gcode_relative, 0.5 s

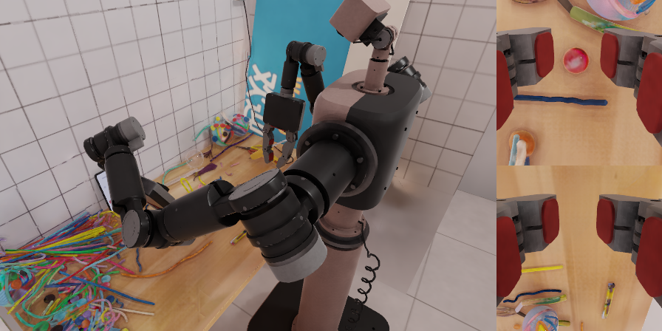R 335 -166 116, 1 18 -98, -100 8 1, 39. L 477 220 52, 2 -48 -88, -100 -4 0, 46. Camera -169 702 788, 49 -67 -56, -81 -59 0

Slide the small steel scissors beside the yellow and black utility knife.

T1 G91 G1 X0.0 Y0.0 Z0.0 A0.0 B0.0 C0.0 S39.2
T2 G91 G1 X1.0 Y5.4 Z25.8 A-0.1 B-0.4 C-0.3 S106.0
